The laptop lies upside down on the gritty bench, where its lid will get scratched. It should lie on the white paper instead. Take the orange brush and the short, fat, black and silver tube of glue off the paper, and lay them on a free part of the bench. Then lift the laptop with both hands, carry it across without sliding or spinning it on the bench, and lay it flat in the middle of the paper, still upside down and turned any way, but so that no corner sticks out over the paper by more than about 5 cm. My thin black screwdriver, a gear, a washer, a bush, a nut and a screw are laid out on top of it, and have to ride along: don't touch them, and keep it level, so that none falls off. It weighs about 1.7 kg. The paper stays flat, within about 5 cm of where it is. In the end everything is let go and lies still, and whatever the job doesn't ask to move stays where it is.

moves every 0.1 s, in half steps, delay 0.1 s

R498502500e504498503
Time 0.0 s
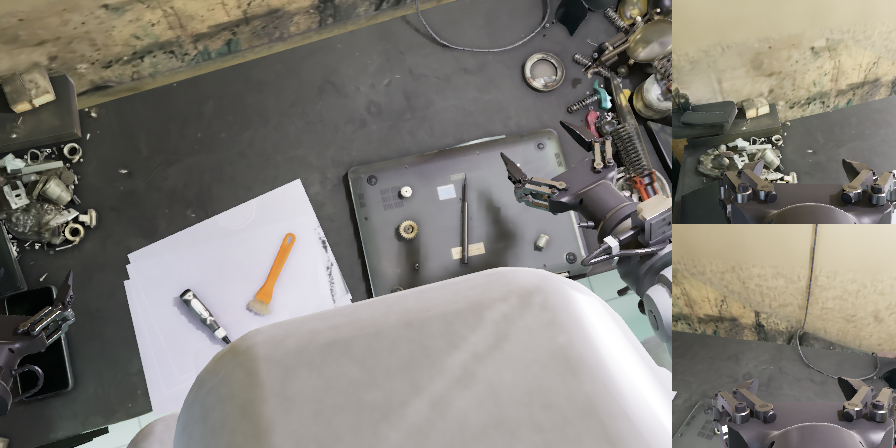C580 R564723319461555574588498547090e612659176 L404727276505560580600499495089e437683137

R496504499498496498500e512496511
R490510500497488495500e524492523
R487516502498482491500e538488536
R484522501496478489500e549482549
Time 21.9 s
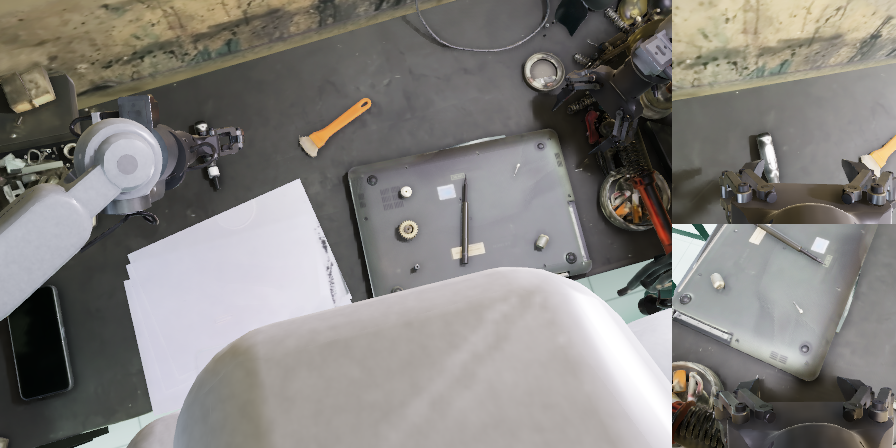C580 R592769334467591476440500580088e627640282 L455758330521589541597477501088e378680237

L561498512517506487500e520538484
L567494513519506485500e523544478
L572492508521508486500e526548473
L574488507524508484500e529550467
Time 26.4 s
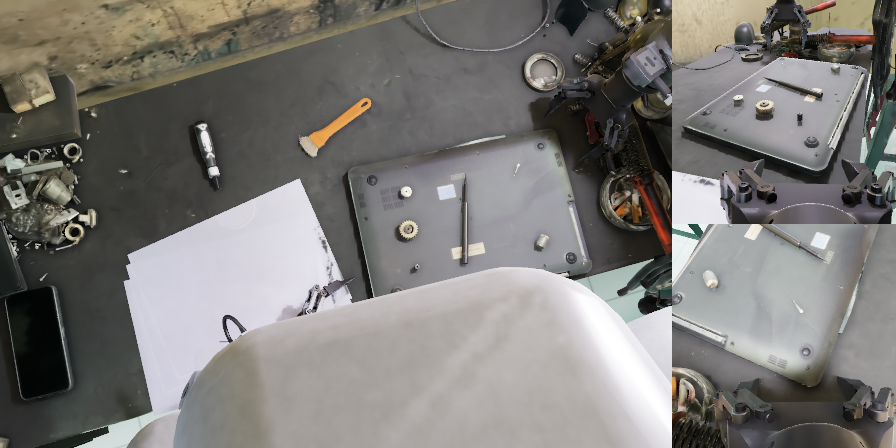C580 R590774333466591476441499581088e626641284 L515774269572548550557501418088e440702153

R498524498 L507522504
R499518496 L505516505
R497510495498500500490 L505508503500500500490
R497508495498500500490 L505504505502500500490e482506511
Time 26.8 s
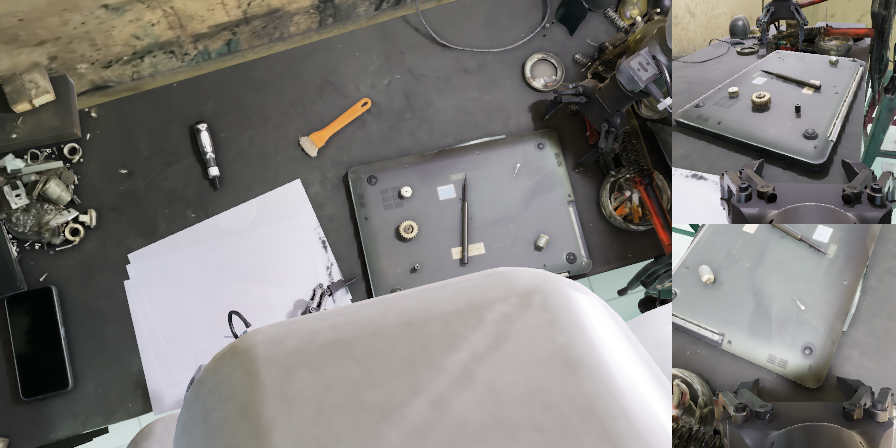C580 R590777333467591476441500581087e625642286 L516778269573549549556500417087e438704156

R493506495498500500482 L507502505502500500482e479506512
R491504492500500500487 L507500504500500500488
R487502491500498502486 L509496506500500498486
R489502492498498502491 L509492508502500498492
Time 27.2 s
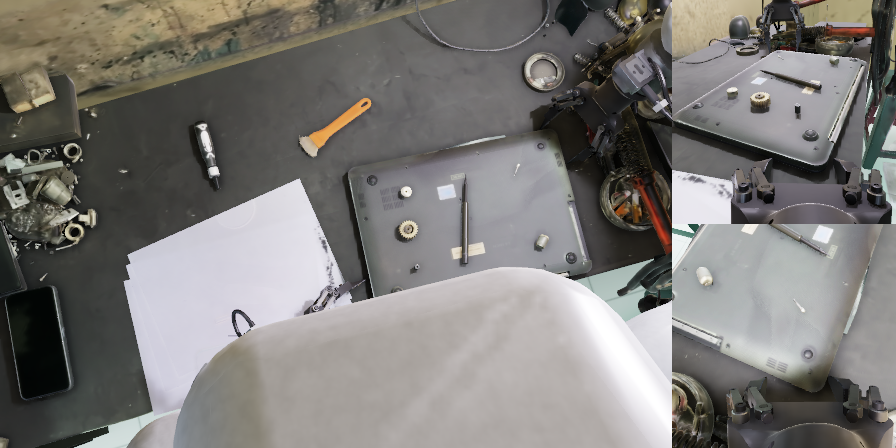C580 R588778332467591476441500581069e625643286 L517778270572548549556500417069e436705158

R490500490498498502495 L509492508502500498495
R490502488e504508493 L507492505e486504509
R489502485498498502493e504510493 L505492507502500498494e482504511
R485502483497498504493 L506488509502500498494
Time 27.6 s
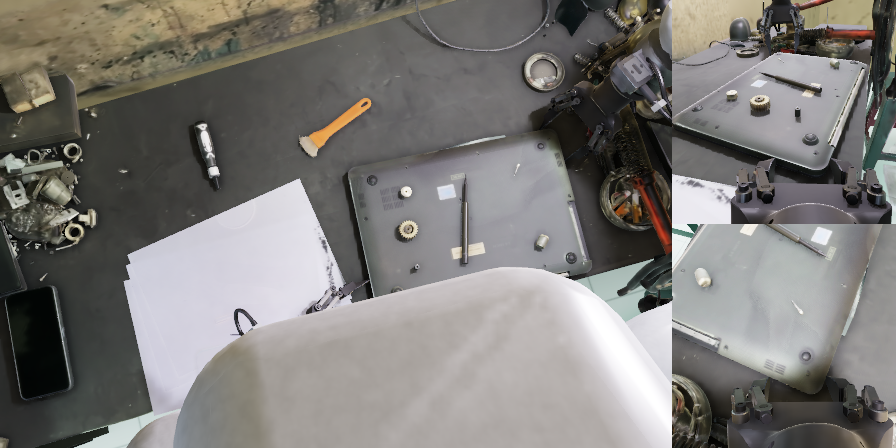C580 R588778332467591476441500581064e625643286 L518778270573548549556500417063e436705158

R485502483497498504493 L506488509502500498494
R485502483 L506490509503500496504
R485502483 L506490509
R485502483 L506490509
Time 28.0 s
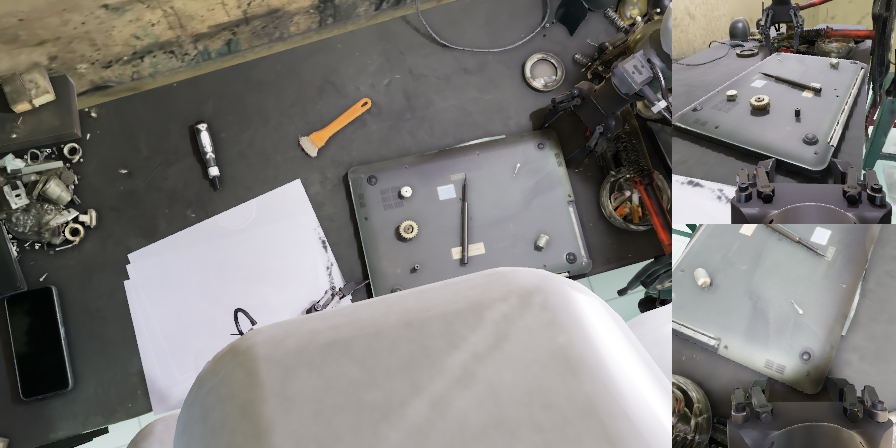C580 R588778332466591477441499581064e625644285 L518778270573548549556500417063e434706159

R485502483495496503490 L506488509
R485502483495496503490 L506488509
R485502483496496501504 L506490509
R485502483 L506490509
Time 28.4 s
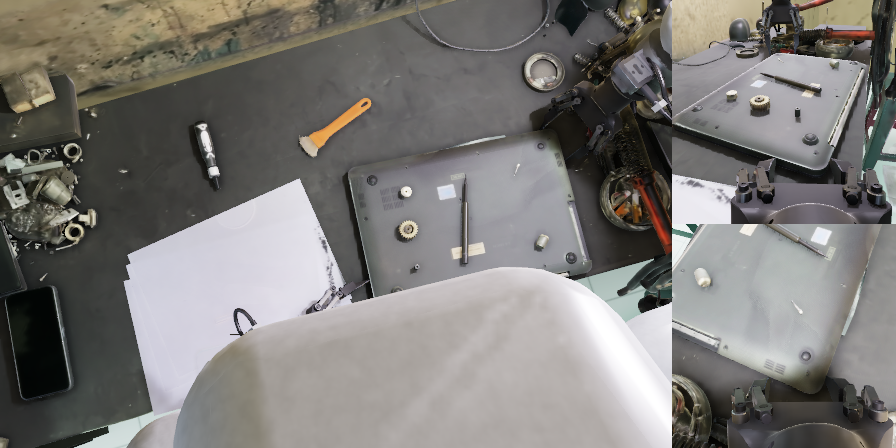C580 R588778332466591476441499581064e625644285 L518778270573548549556500417063e434706159

R485502483 L506488509
R485502483 L506488509
R485502483 L506490509
R480500480497496504500 L512482513
R472498476497496505500 L517474516505500495500
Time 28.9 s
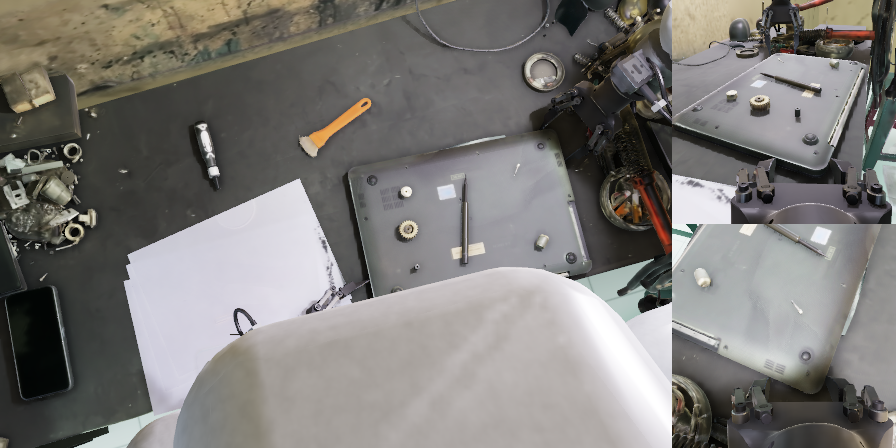C580 R588778332467591476441500581064e625644285 L518778270573548549556500417063e434706159

R470496476497496505500 L518468520507500493500
R468494477495496507500 L522462523507500493500
R467488481496496507500 L520456522507500493500
R467482483496496507500 L520448520508500491500e491502506
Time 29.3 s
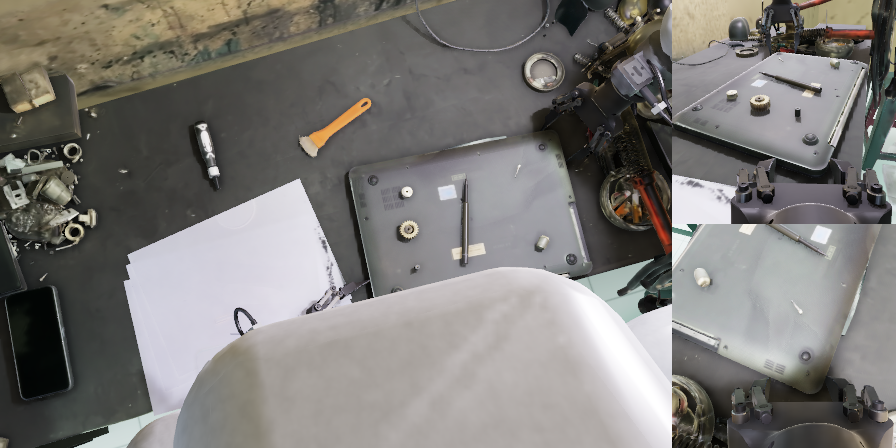C580 R588778332467592477442500581063e626643284 L518778270573548549556500417062e434706159

R466472485496496507500 L520438520510500492500e487500504
R466466487496494507500 L520432520510500492500
R465462493498496508500 L520428520508500491500
R472466496501498506500 L510452510
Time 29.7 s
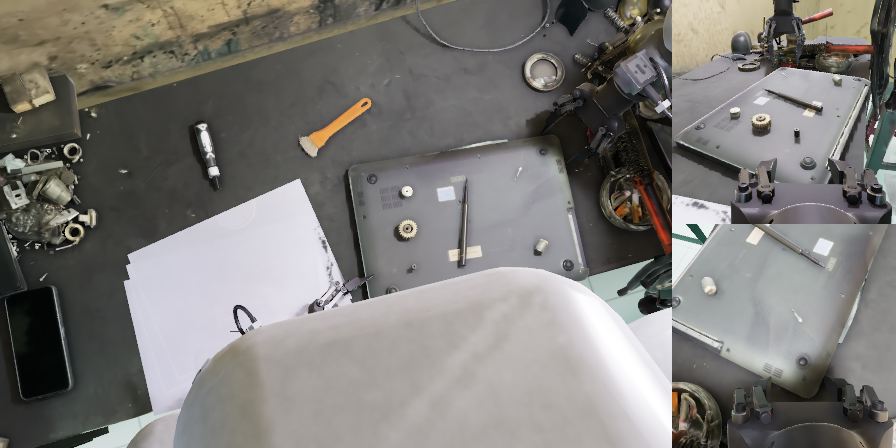C580 R586773330466590474440500580060e627642282 L520770272574544550556501417059e432705159

R498476502 L502476500500500500514
R500484500500500500514 L500484500
R498492502 L500492498500500500496
R494496501500500500496 L500498498500500500489
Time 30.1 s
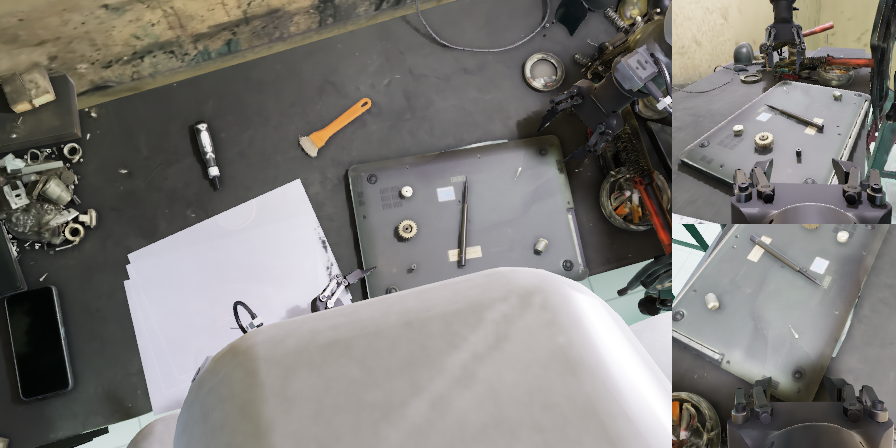C580 R584769329465590474440499580065e629641280 L520764273574543551556501417068e433705158

R494498499500500500489 L500500498500500500490
R496498499500500500490
hold
hold
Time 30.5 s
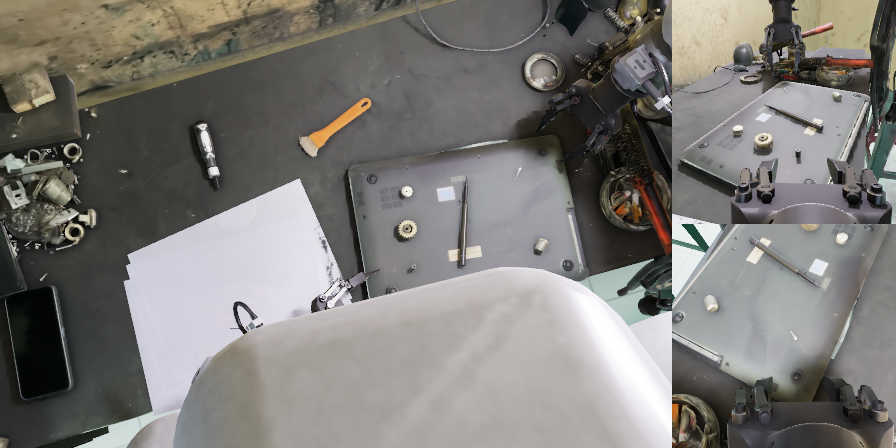C580 R584769329465590474440499580059e629641280 L520764273574543551556501417058e432705158

hold
hold
R514504503500502498524 L487522491494504509524
R529508506502506498524 L473546484489506516524
R535518507503508496520 L468542487488506518520
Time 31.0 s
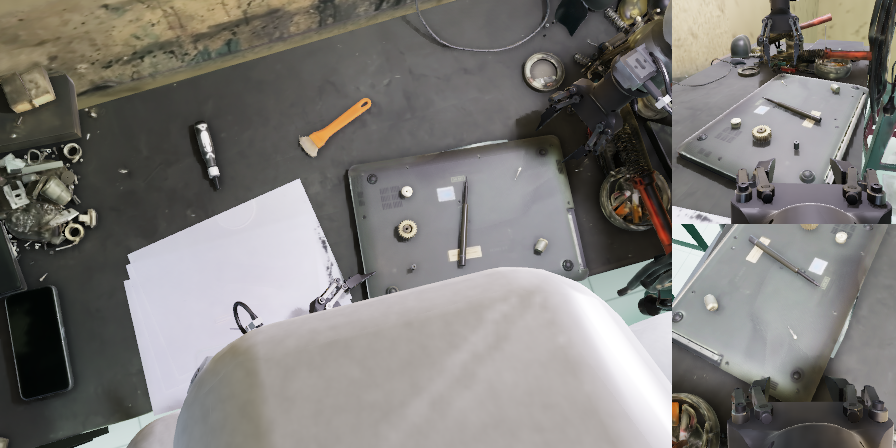C580 R585769330465590475441499581071e629641280 L519767272573548548555500416070e431705158

R534528503501506496507 L472534488491506516507
R518534500 L484528497496504509500
R507536495 L496528501
R501532494 L500530500
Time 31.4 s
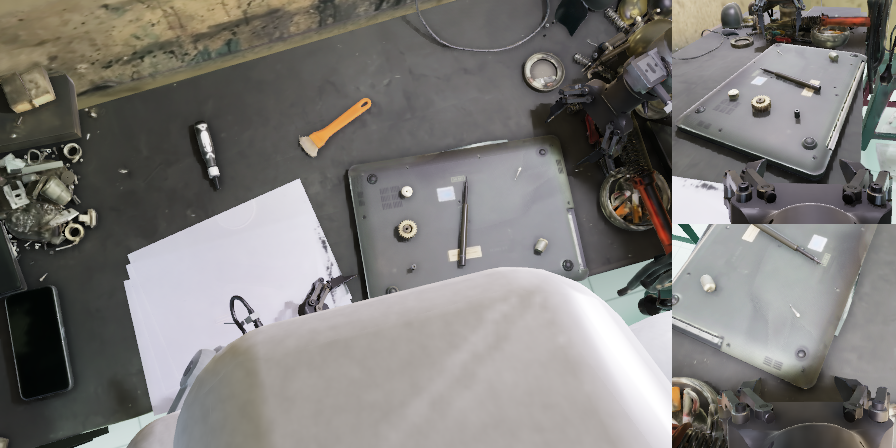C580 R590774331465591478444499583083e628642281 L514774270570557543552501415083e429705160

R501528494 L502526502
R499520496498500500493 L504518503498500500493
R497512493498500500493 L503510505498500500493
R495506493500500500486 L507502505500500500486
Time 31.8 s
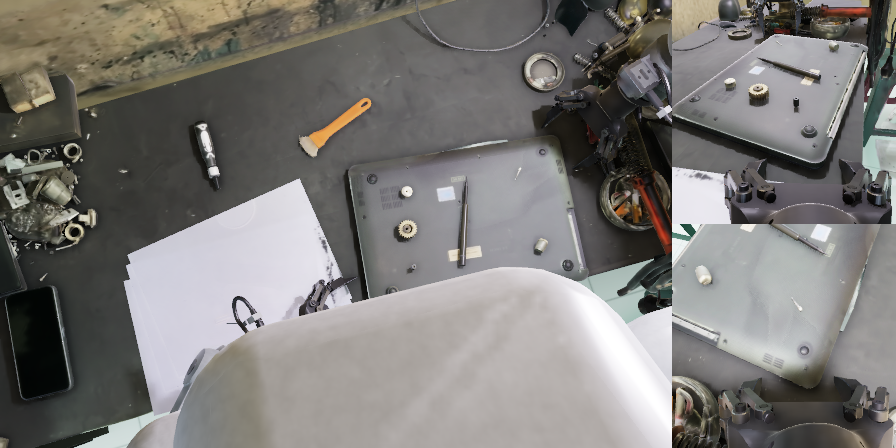C580 R590778331465591477444499583081e627643283 L514779270570557543552500415080e430706161

R493504493500500500490 L509500506500500500490
R492502490498498502487 L509496508500500500487
R492502490498498502492 L506496509502500498492
R490504490498498502495 L507494507502500498495
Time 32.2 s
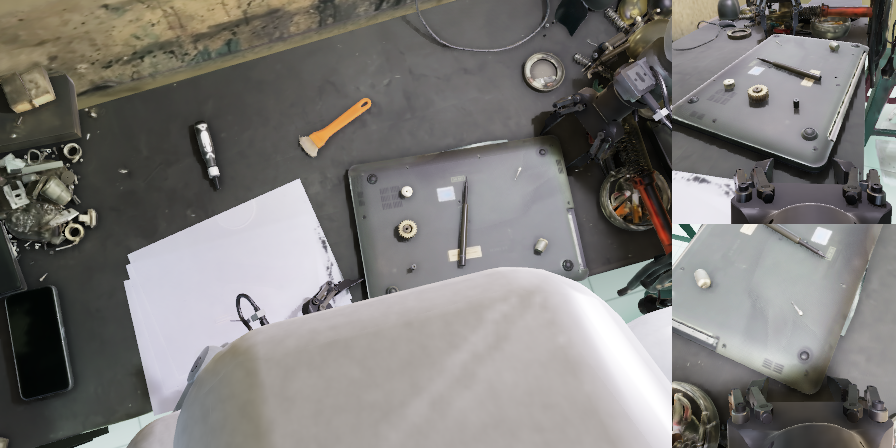C580 R588778330465591477444499583066e627643283 L515779270570557543552500415065e430707162

R489502492 L505496505
R485502491500498502493 L507494505500500498494
R482502488498498502493 L509492506500500498494
R482502488497498504494 L509492506500500498494
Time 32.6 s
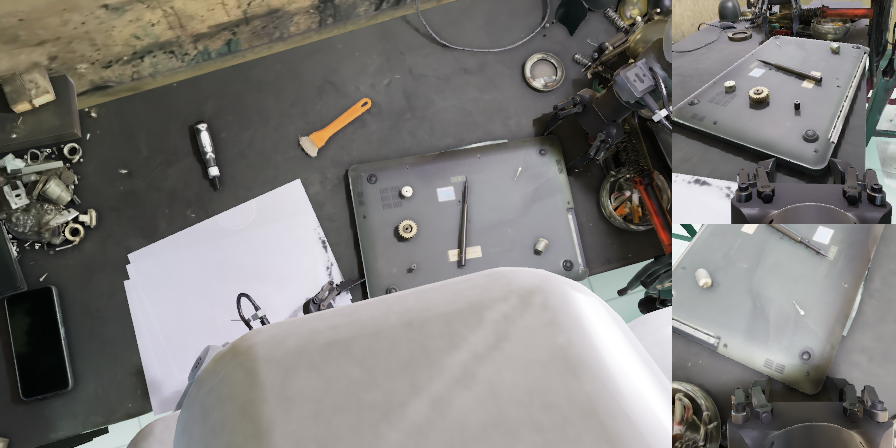C580 R588779330466591477444500583064e627643283 L515779271570557543552501415062e431707162

R482500488497498504504 L509492506502500498505
R482500488e501508496 L509492506
R482500488 L509492506
R482502488 L509492506
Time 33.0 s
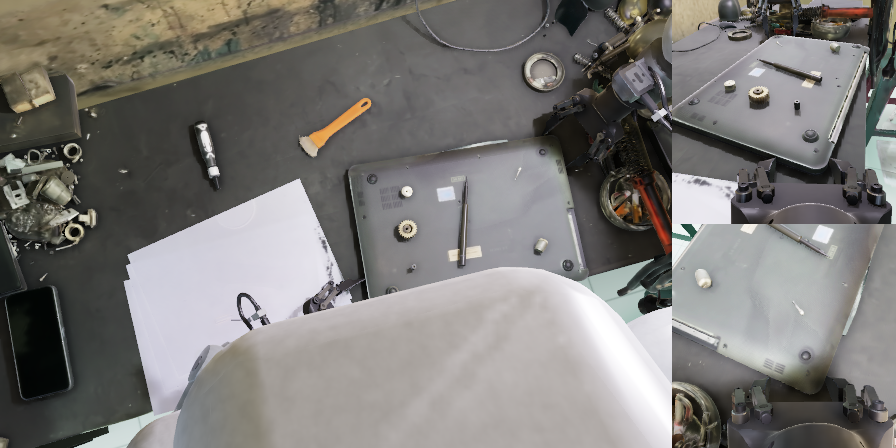C580 R589779330466591477444500583063e627644283 L515779271570558543552501415062e431707162

R482502488 L509492506
R482500488 L509492506
R482500488 L509490506
R482502488 L509492506
R475500483497496505500 L514482511503500496500
R466500477497494505500 L521472516505500495500
R464500478496494507500 L525468519507500493500
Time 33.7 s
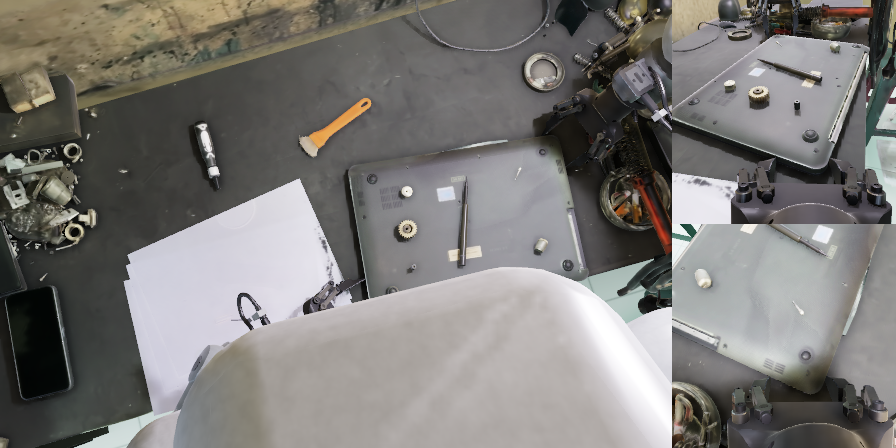C580 R589779330466591477444500583063e627644282 L515779271569558543552501415062e431707162

R460498478496494507500 L528464522507500493500
R459496480496494509500 L528460524508500491500
R459494482496494509500 L528456524508500491500
R459488482496494509500 L526450522508500491500
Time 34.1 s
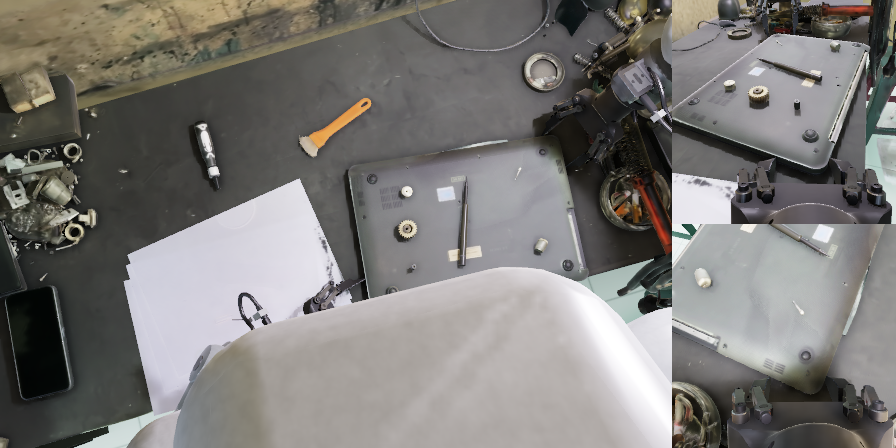C580 R589779330467591477444500583063e627644282 L515779271569558543552501415062e431707162

R461480482496494509500 L524442521508500489500
R461474482496496509500 L524438521510500490500
R460472486498496510500 L522438521510500492500
R458476487498496510500 L524442521508500491500
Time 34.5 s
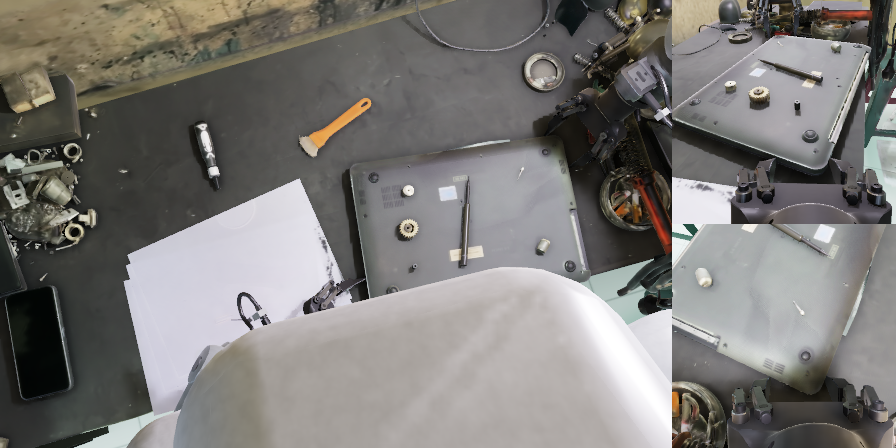C580 R589776329467591477444501583063e628643281 L516776271569558543552501415062e431707162

R460480488498494510500 L525446519508502491500
R460486486498494510500 L525452517508502491500
R458488486498494510500 L525456517508502491500
R458490487496494509500 L525460517506500491500
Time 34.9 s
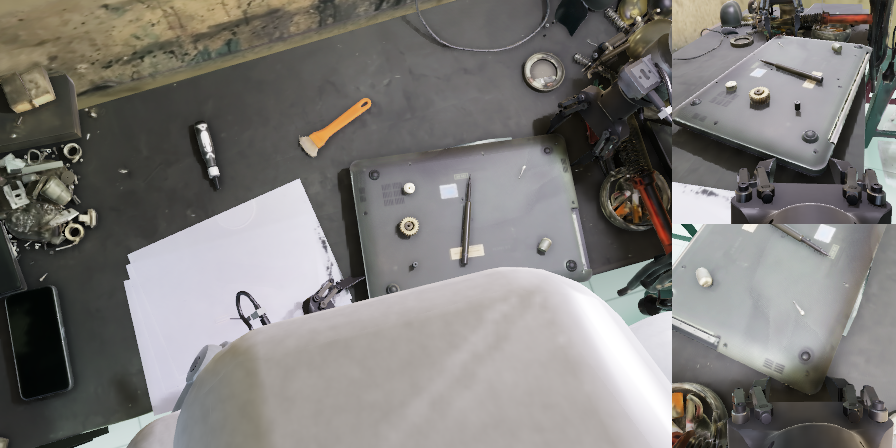C580 R589774329467591477444500583063e629643279 L515774271569558543552502415062e430706161

R458492487496494509500 L525460517506500491500
R460492488498494510500 L525460517508500489500
R460492488498496510500 L527458518508502489500
R460492488498496510500 L527458518508502489500
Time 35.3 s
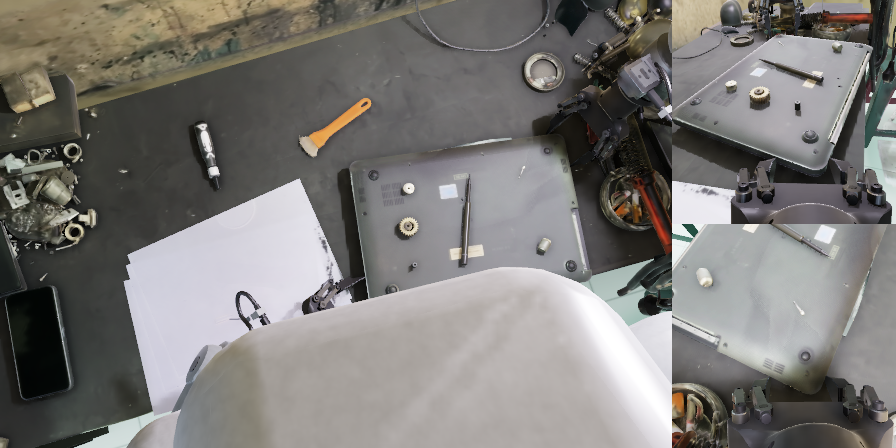C580 R589774329467591477444501583063e629643279 L515774271569558543552502415062e430706161

R460492488498494510500 L525460517508502491500
R460492488498494510500 L525460517506500491500
R458492487498494510500 L525460517506500491500
R460492488498496510500 L525460517508502491500
R460492488498496510500 L527460518508502489500
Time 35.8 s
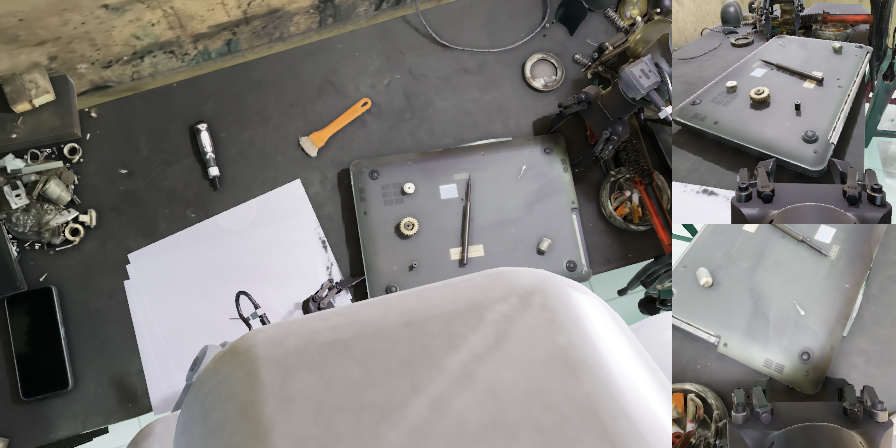C580 R589774329467591477444501583063e629642279 L515774271569558543552502415062e430706161

R460492488498494510500 L527460518508502489500
R459494490498494510500 L525462517508500491500
R457494489498494510500 L525462517508500491500
R458492487498494510500 L525462517508502491500
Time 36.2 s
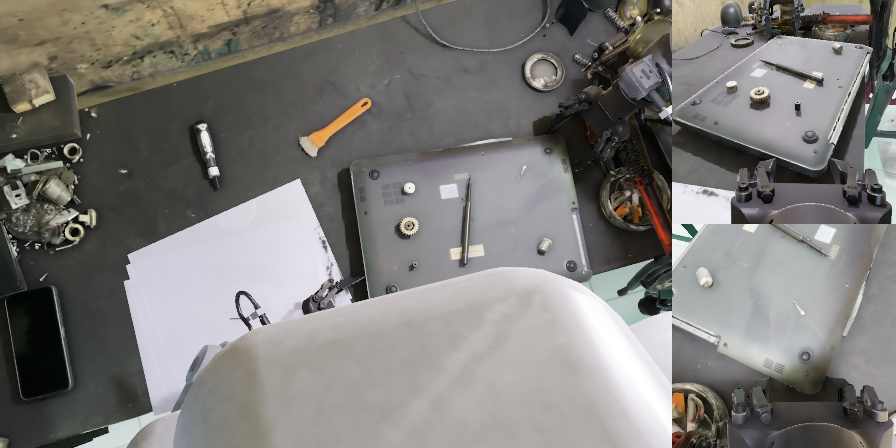C580 R589774329467591477444500583063e629642279 L515773271569558543552502415062e430706161

R460492488496494507500 L527460516506502489500
R460494488496494507500 L527460516506502489500
R457494489498496510500 L525462517508500491500
R457492489498496510500 L525462517508500491500
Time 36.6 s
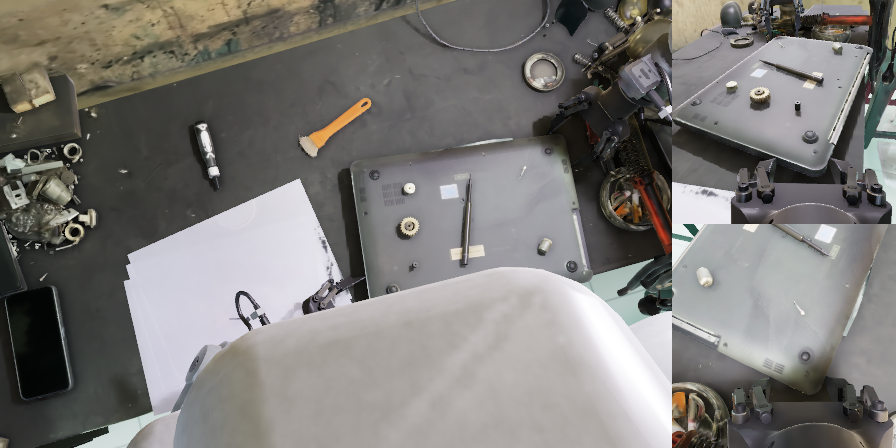C580 R589774329467591476444501583063e629642279 L515773271569558543552501415062e430706161

R460492488498496510500 L525462515508502491500
R460492488498494510500 L528462514506502491500
R460492488498494510500 L527462516506502491500
R460492488498494510500 L527460516506502491500
R460492488498496510500 L527460516508502489500
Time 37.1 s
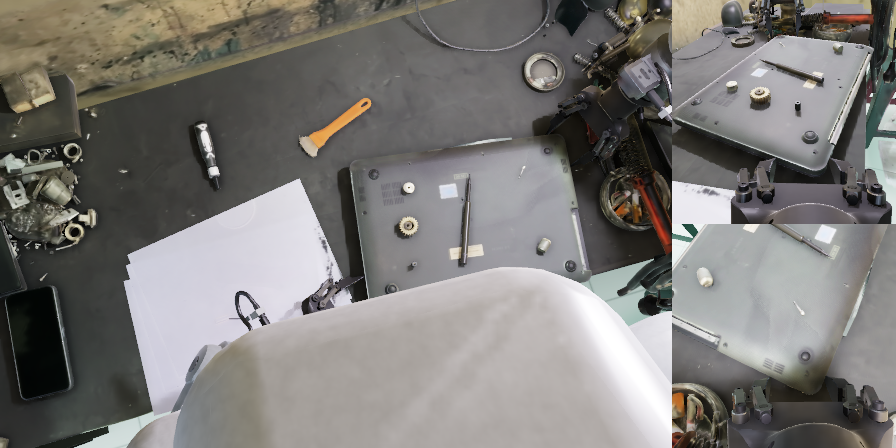C580 R589774329467591477444501583062e629642279 L515774271569558544552502415062e430706161

R460492488498496510500 L527460516508502489500
R460492488498494510500 L527460516508502489500
R457494489498494510500 L527462516506502491500
R457494489498494510500 L525462515506500491500
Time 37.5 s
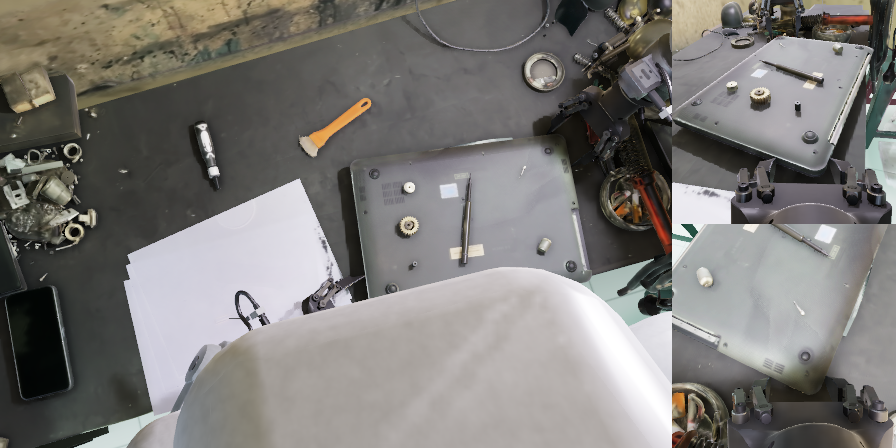C580 R589774329467591477444501583062e629642279 L515773271569558544552502415062e430706161

R454492487498494510500 L522462515508500491500
R448492484498494508500 L518460512508500491500
R436490481498494508500 L506458509508500491500
R427488479498492510500 L496456507508500491500
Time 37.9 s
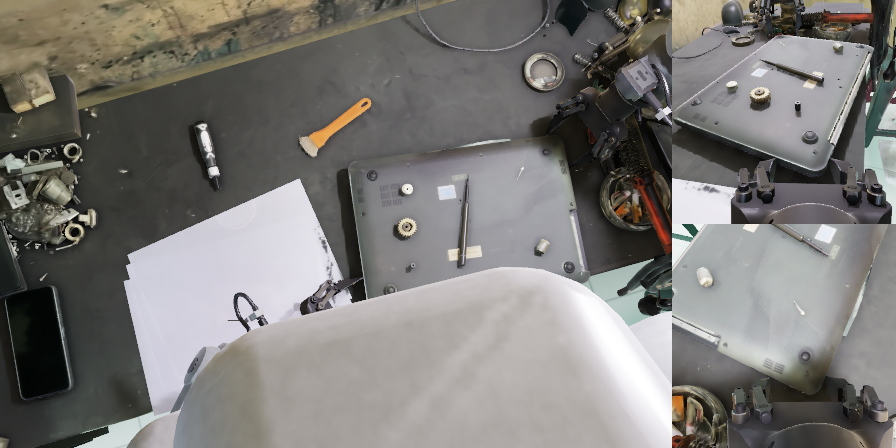C580 R588774328468592477444501583062e629642279 L514774271568558544553502415062e429706160

R413486475498492512500 L485456503508500491500
R406486471498492510500 L478456500508498491500
R394484469496492509500 L468458496508498491500
R386484467496490509500 L462460495508498491500
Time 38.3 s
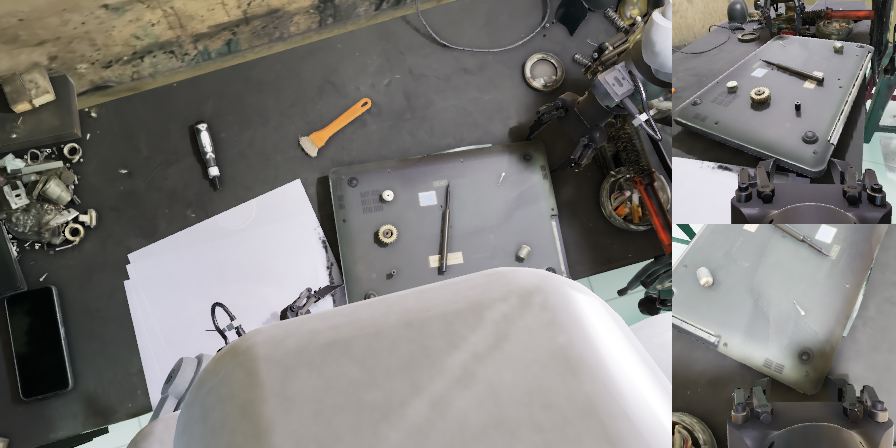C580 R579774326468592477443501582062e629642279 L506773267568559545554502416062e425701157

R405486473498490512500 L481462502508500491500
R406486469498492512500 L481462502508498491500
R399486464496492509500 L474458497508498489500
R393484462496490509500 L470464496508498491500
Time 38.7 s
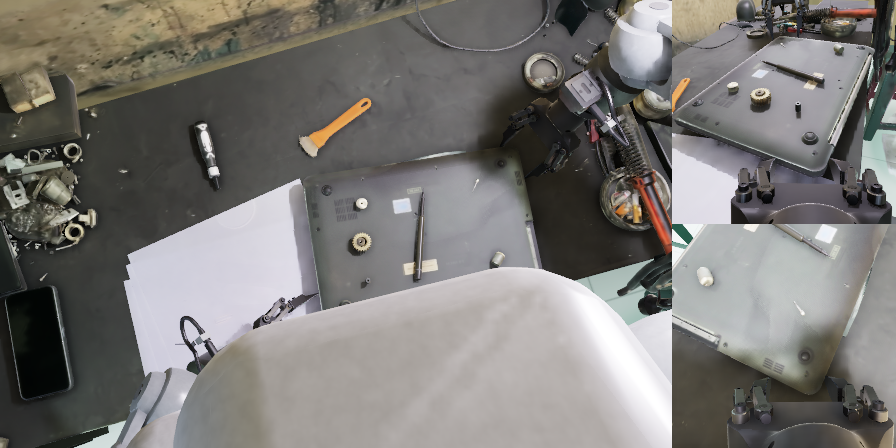C580 R569773323468592476442501581062e628642281 L496772264567558546555502417061e419695153

R393484462496490511500 L470464498507500493500
R390486460496490511500 L466462495508498491500
R388486457496490511500 L464464495508498491500
R387484455496490509500 L463468493507498493500
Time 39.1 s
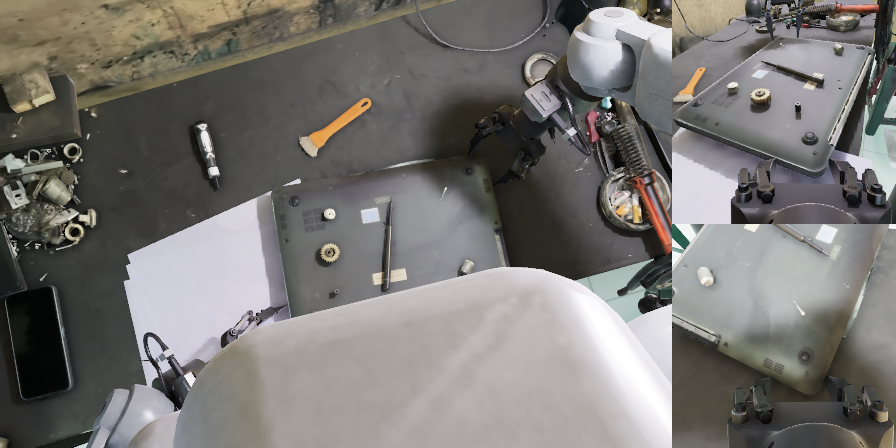C580 R556773321469592476440500580062e625643285 L484772260566558547556503417061e413688150

R383484452494490511500 L459470492507498493500
R382484450494490511500 L457472491507498493500
R383484450494490511500 L459472492507498493500
R382482448494490511500 L457472491507498493500
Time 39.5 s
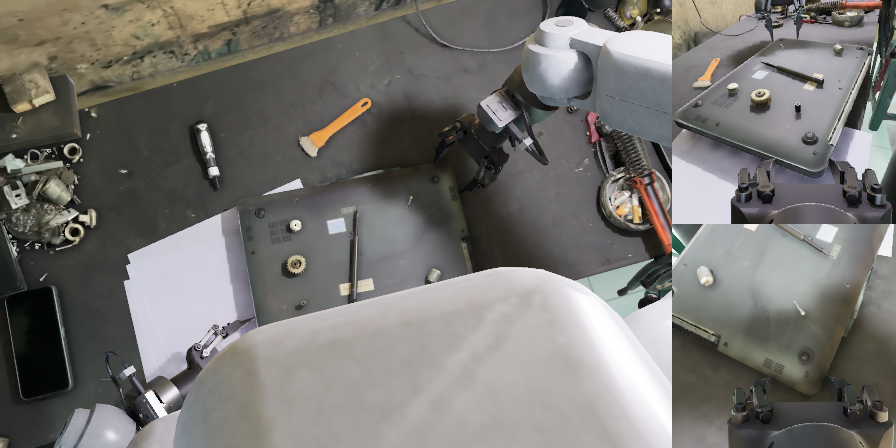C580 R542773317469592475438501579062e621644291 L472772255565558549558503419061e408679147

R382482448494490511500 L457472491507498493500
R382480446494490511500 L456474493505498493500
R385480444494490511500 L457474491505500493500
R389480445494490511500 L460474494507500493500
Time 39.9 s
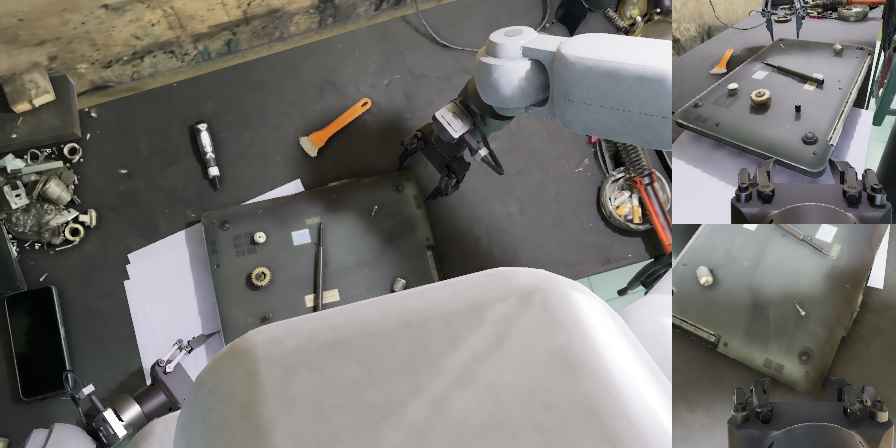C580 R528773314470592475437500578062e615646297 L459772250564558550560503420061e404672145

R389480443492488511500 L461474492507500493500
R387480443492488511500 L459474492507498493500
R399480445494490511500 L468476498507498495500e499484494
R399480443494490511500 L466476497507500495500
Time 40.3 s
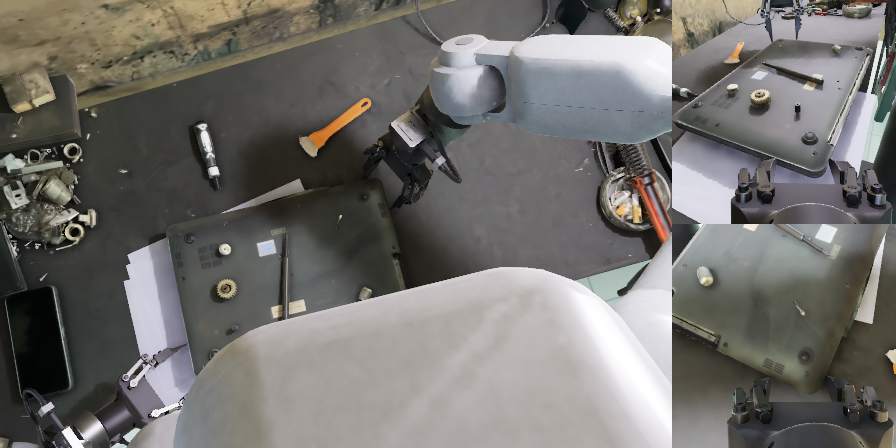C580 R515773311470592474435500576062e607649304 L447772245563558551561503421061e401666144

R395480442492490509500 L462474496507500493500
R411478447492490511500 L477478504507500493500
R416482451492490511500 L482480507507500493500
R420486449492492509500 L482476507509500494500
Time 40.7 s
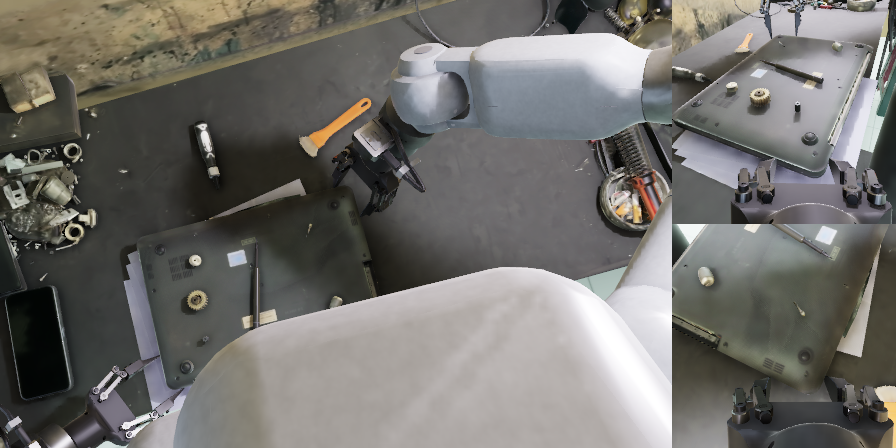C580 R504773308470592474434500575062e600651308 L438773241563558551562502422061e400663143

R424484452494492511500 L486478509509500496500
R432486454494492511500 L494482511509500494500
R438490455492492509500 L497482514509500494500
R439486457492492509500 L499484516507500495500
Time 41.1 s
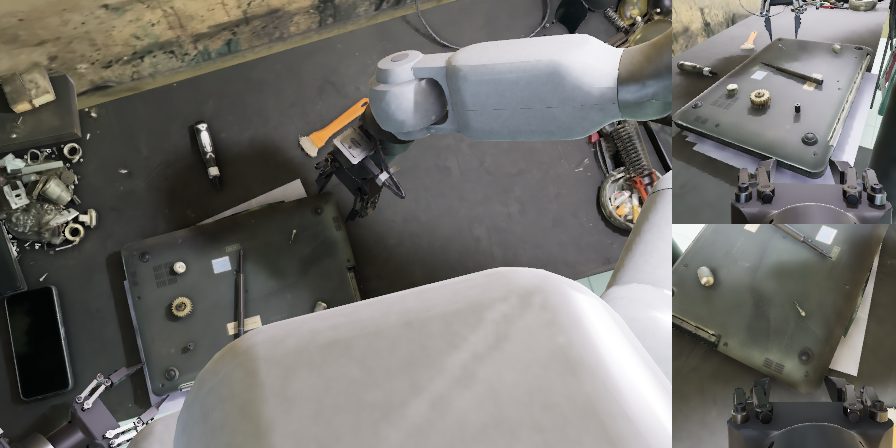C580 R498774306470592474433500574062e596653311 L432773239563558552563503422061e399662144

R447488459492494509500 L504484521509502496500
R451492460492494509500 L508486522509502494500e510520500
R455490460492494509500 L512482523509502494500e513520498
R461488462494494509500 L518482524509500494500
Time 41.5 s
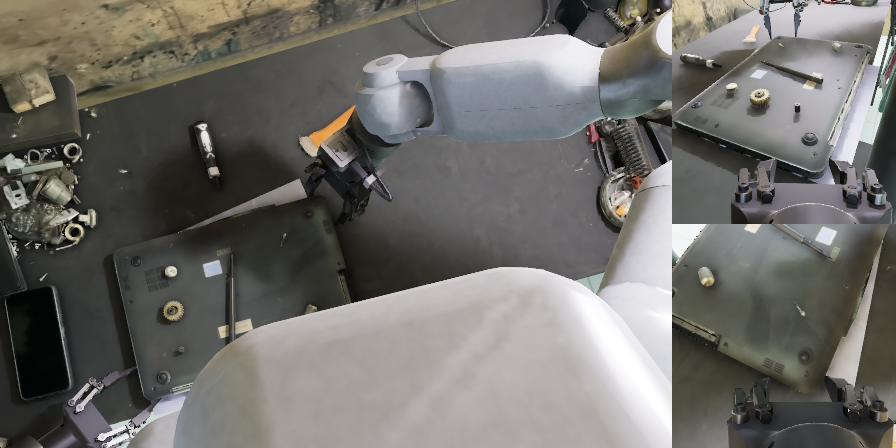C580 R494776305471592473433501574062e592655313 L429776238562558552563502422061e400663144

R462490464494494509500 L517484528511502496500
R465488462494494509500 L519482526509502496500
R467490463492494509500 L520482524509502494500
R469490461492494509500 L520484520507500493500
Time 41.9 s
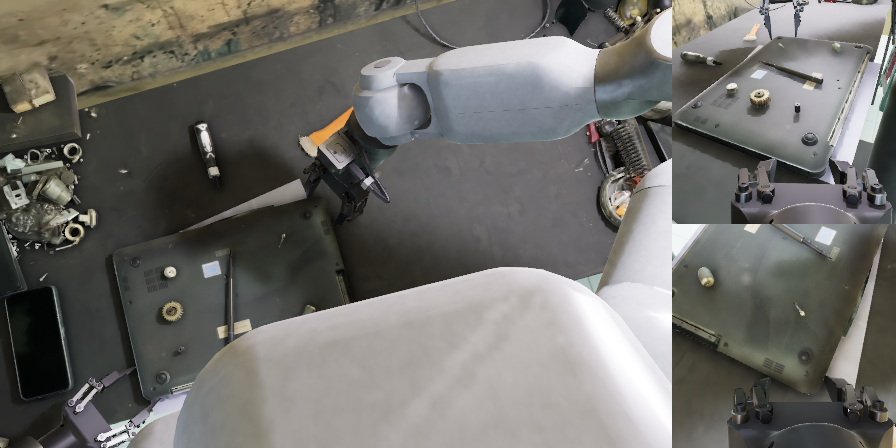C580 R494777305471592473433500574062e592655313 L428777238562558552563502422061e401665144

R469490461492494509500 L518486520507500495500
R471492462493494507500 L517486518507500495500
R475494460493494507500 L515488515505500495500
R473494460493494507500 L517488516505500495500e511512496
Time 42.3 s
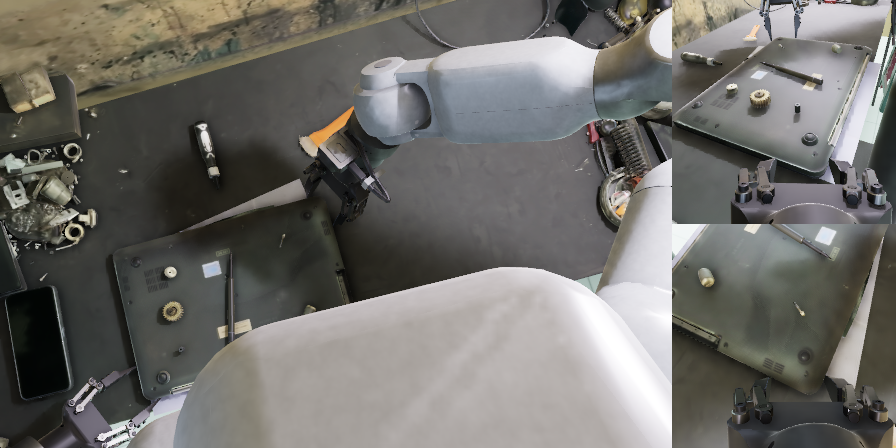C580 R494778305470592473433500574062e592656313 L428777238562558553563503422061e401665144

R473492462493494507500 L517486516505500497500e513512496
R475492462493494507500 L515486515505500497500
R475492462493494507500 L516486513505502497500
R475492462495494507500 L516486513505502497500
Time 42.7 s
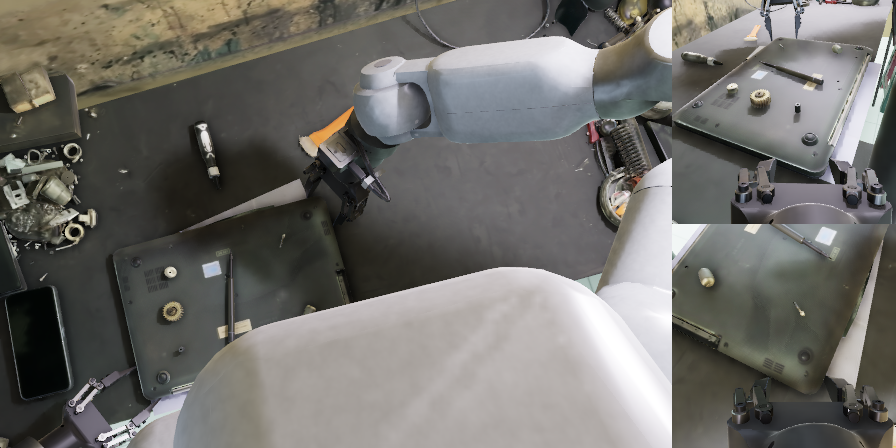C580 R494778305470591472433500574062e591656313 L428777238562558553563503423061e402666143

R475492462495494507500 L516486513505502497500
R475492462495494507500 L516486513505502497500
R475492462493494507500 L516486513505502497500
R475492462493494507500 L516486513505502497500
R475492462495494507500 L516486513505502497500
R475492462495494507500 L516486513505502497500
R475492462495494507500 L516486513505502497500
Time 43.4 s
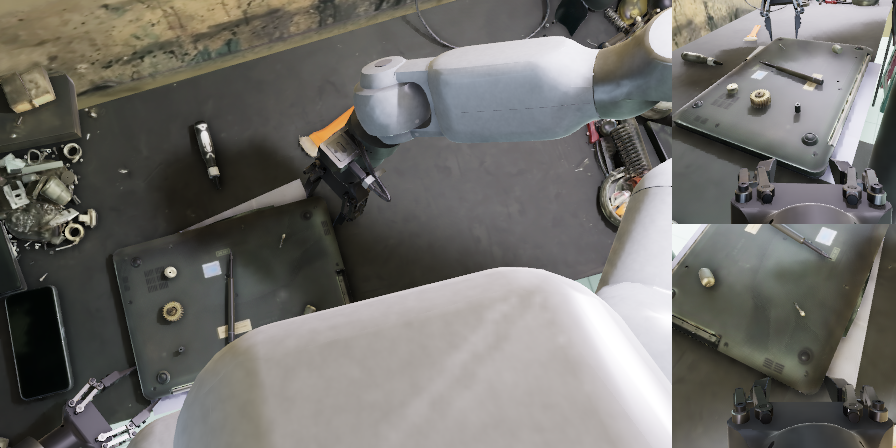C580 R494778305470591472433500574062e591656313 L428777238562558553563503423061e402666143

R485494475495496503500 L508490510
R492498488498498502500 L503494505502502498500
R499500496500498502514 L498498500502500500514
R503500505500500502500 L493500495
R509498508500500500512 L486498489500500500512
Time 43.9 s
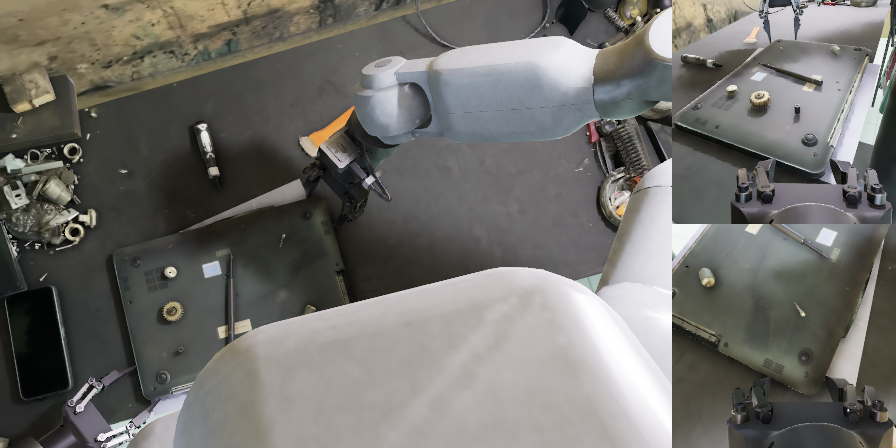C580 R494778305470591472432500574064e591656313 L428777238563557553563503422063e402666144

R516496513 L482496488
R512472511500500500515 L485472491498500502514e507478487
R510450510500500500514 L489450492500498500514e510464480
R504426509500500500510 L492426498502498500510
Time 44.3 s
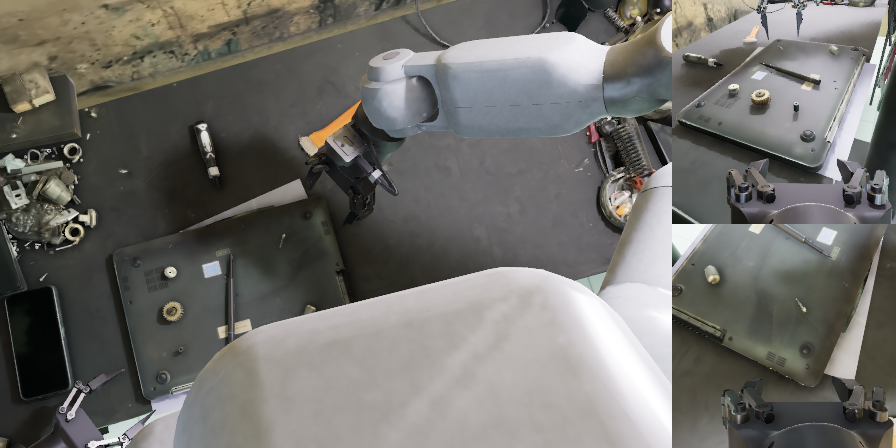C580 R496774306470591472432501573082e594653312 L426773235563558553563503422082e402662142

R502416509 L495418497
R500428508 L498428500
R500444508 L498446500
R501470504 L500472498e515490489
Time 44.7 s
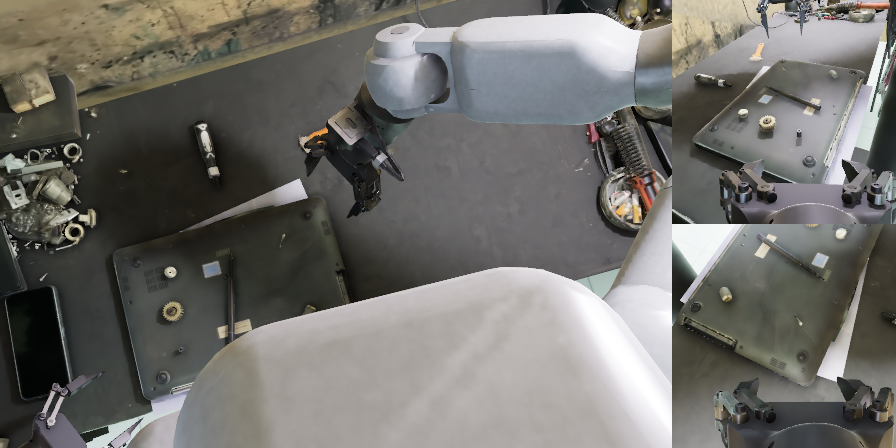C580 R497760307470591471432501573088e598647311 L425760235562557553563503423088e403653138

R499490504 L500490500e511502494
hold
L497498504
L497498504
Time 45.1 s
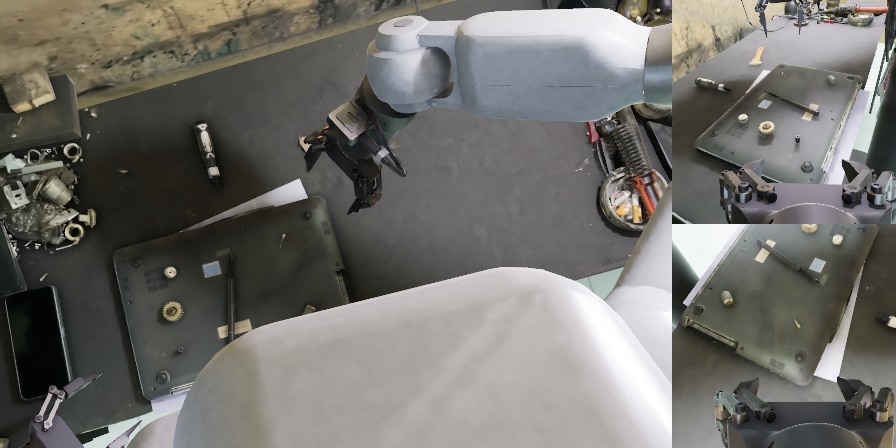C580 R497758308470591472432500573088e599645310 L425757234562557553563503423088e405651137

L497498504
hold
hold
hold
hold
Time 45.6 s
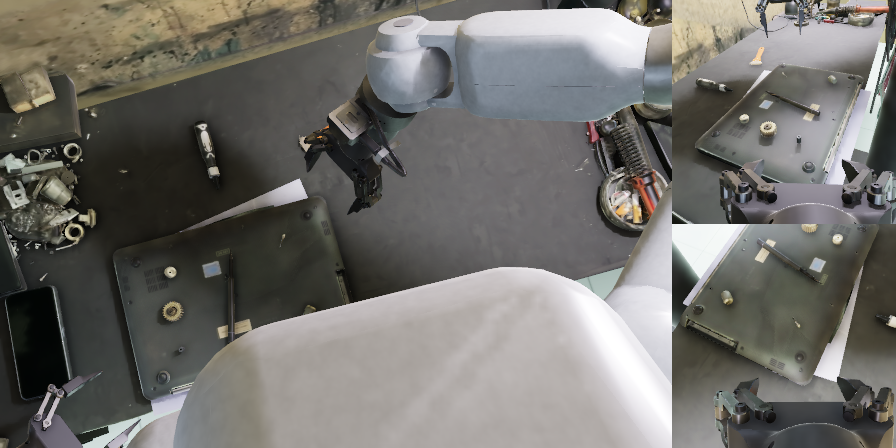C580 R497758308470591472432500573088e599645310 L425757235562558553563503423088e405651137

hold
hold
hold
hold
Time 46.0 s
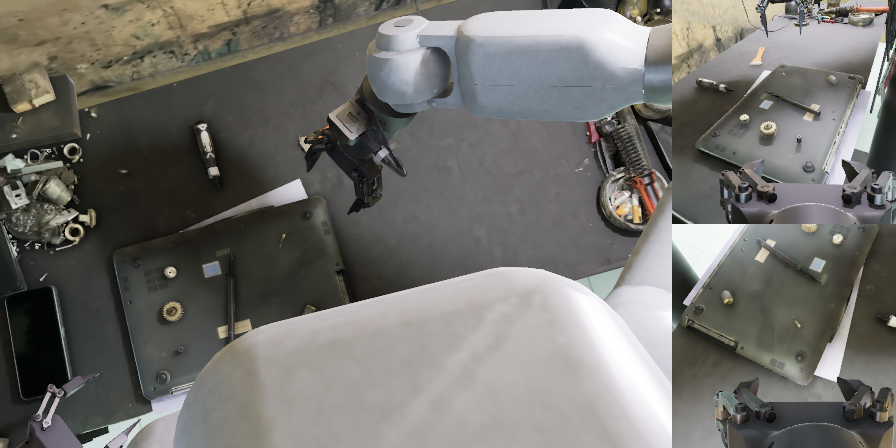C580 R497758308470591472432500573088e599645310 L425757235562557553563503423088e405651137

hold
hold
hold
hold
